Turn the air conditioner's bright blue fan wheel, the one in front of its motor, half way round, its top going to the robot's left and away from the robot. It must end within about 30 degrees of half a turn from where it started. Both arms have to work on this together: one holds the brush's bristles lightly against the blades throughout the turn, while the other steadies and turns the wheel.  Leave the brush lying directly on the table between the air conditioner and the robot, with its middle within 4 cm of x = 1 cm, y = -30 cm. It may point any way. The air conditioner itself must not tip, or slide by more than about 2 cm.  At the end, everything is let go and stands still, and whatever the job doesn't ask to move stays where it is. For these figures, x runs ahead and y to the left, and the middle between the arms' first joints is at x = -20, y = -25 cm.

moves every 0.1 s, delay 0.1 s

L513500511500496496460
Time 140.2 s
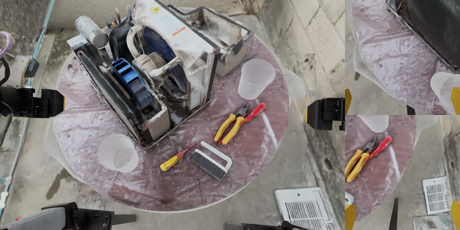C565 R587611298505588546600498494093 L412612312504589545599501490093

L525500522499492492460
L547498530501486487460
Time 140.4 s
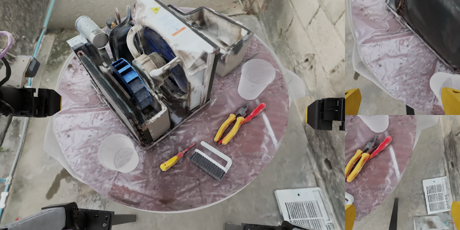C565 R587611298505588546600498494093 L414612313505590544600499490064

L559493534503480483469
L568488527505475480479
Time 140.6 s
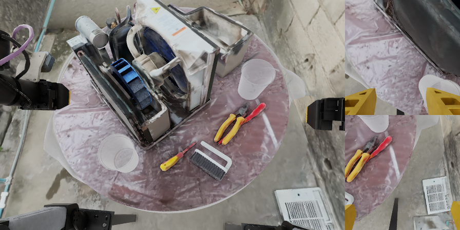C565 R587611298505588546600498494093 L423614317509590542599493493037

L570484522505472478494
L571485514503471476500
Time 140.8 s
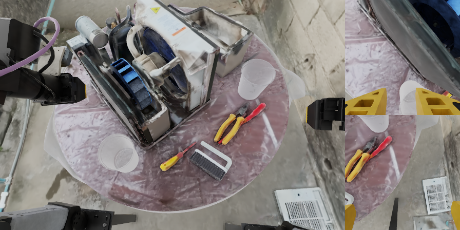C565 R587611298505588546600498494093 L435614319514589543599485500024

L572485510500471476500
L572487504497472476500
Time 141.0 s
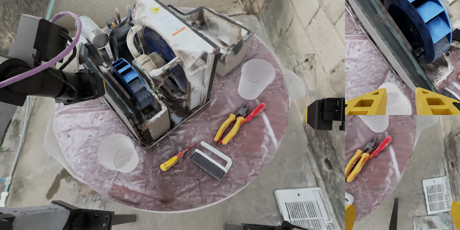C565 R587611298505588546600498494093 L448613320519588543596475509024

L572489502495473477500
L571494496491474479500
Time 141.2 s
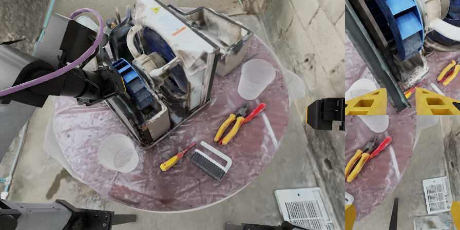C565 R587611298505588546600498494093 L461612319524587543592466519024

L571497493489475481500
L569503490486477484500
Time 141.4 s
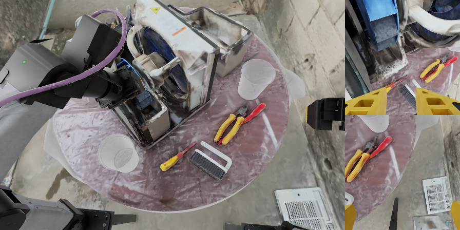C565 R587611298505588546600498494093 L474612318528587540586458529024

L567509485483478487500
L563518481480479492500
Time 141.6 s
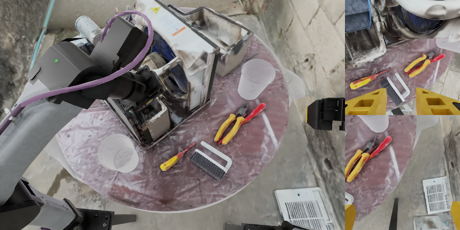C565 R587611298505588546600498494093 L487613316532587537580454538024

L560525477478481495500
L555535473476482499500
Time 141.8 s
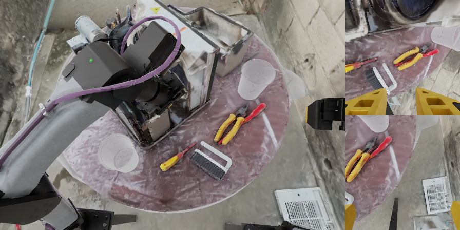C565 R587611298505588546600498494093 L499615313534588532575454548024

L551542470475483501500
L546549468475484504500
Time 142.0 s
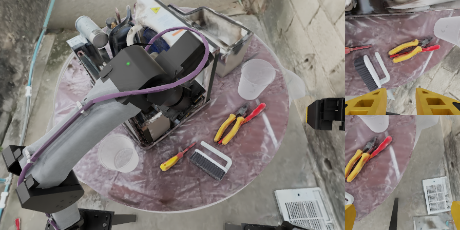C565 R587611298505588546600498494093 L509621310532591526571458557024

L542554467475486506500
L536560468475487508500
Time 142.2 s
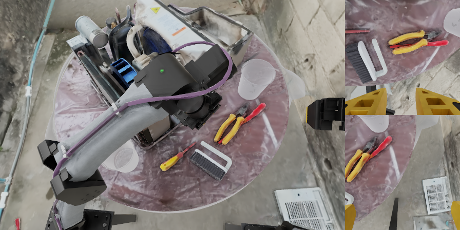C565 R587611298505588546600498494093 L518628306530594518568466565024

L531565469476488509500
L523566473478489510500
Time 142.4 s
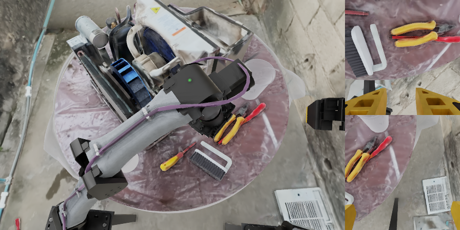C565 R587611298505588546600498494093 L526638302528596510565474571024

L519565476481490509500
L510554482485492508500
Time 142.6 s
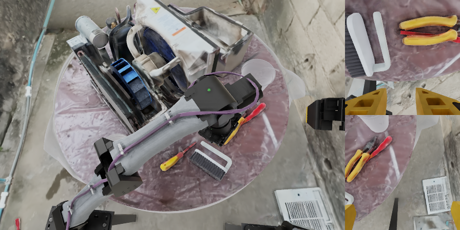C565 R587611298505588546600498494093 L530649299523597502563483576024

L503544486489493508500
L500529491492495506500
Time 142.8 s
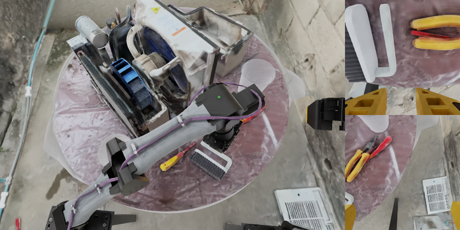C565 R587611298505588546600498494093 L532656297519598497561491579024

L500521493494497504500
L499515493495498503500
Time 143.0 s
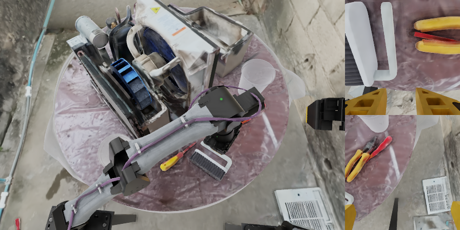C565 R587611298505588546600498494093 L532659297518598496559493580024

L498511493496498503500
L497508493496499503500
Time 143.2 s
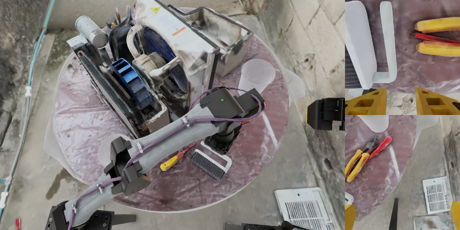C565 R587611298505588546600498494093 L533661297517598495559494580024

L497506493496499503500
L497505493497499503500
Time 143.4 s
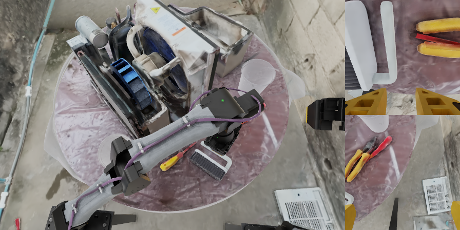C565 R587611298505588546600498494093 L533661297517598495559494581024

L497505494497499503500
L497504496498500502500
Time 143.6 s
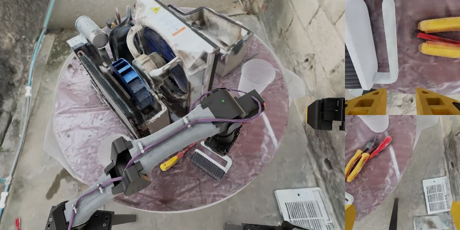C565 R587611298505588546600498494093 L533662296517598494558495581024

L497502498
L497501499
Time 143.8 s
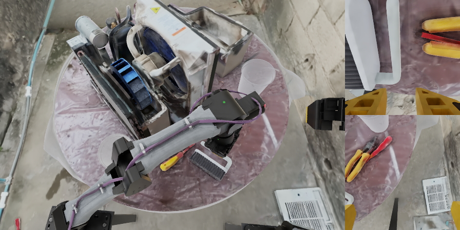C565 R587611298505588546600498494093 L533662295516598493558496581024

L497501500
L497500500
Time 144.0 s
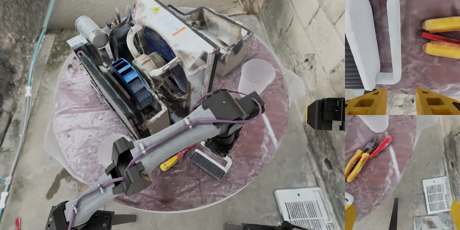C565 R587611298505588546600498494093 L532663295515599492558497581024

L499497501
L500497501
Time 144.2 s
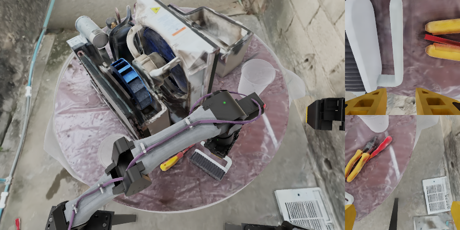C565 R587611298505588546600498494093 L532663295514599492558498581024

L500496501
L501494501
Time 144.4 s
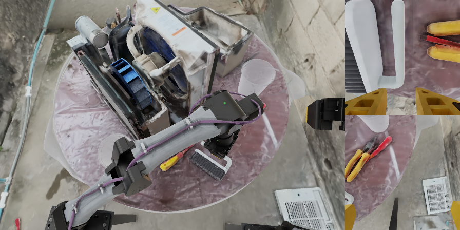C565 R587611298505588546600498494093 L532664294514599492558499581024

L501495501
L501495501
L502494501
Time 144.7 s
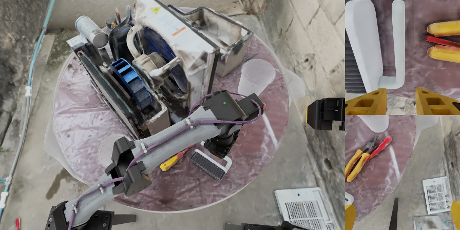C565 R587611298505588546600498494093 L531664294513599491558499581024

L502493501
L503493501
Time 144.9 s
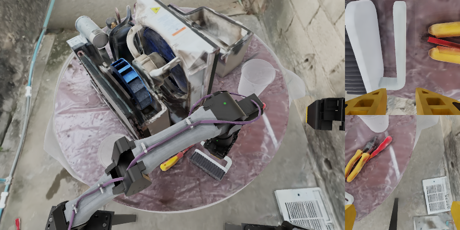C565 R587611298505588546600498494093 L531664294513599491558499581024

L502493501
L502493501
L502494501
L501496501
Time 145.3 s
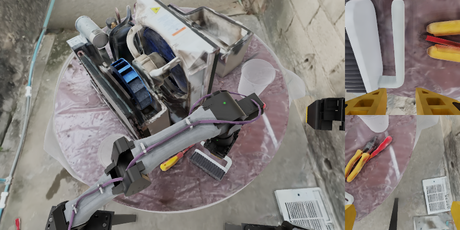C565 R587611298505588546600498494093 L532663294514599492558498581024

L501498501
hold
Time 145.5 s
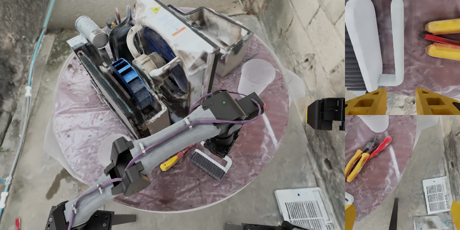C565 R587611298505588546600498494093 L532663295515599492558498581024

hold
L508508501501500498500
L514517501502500496500
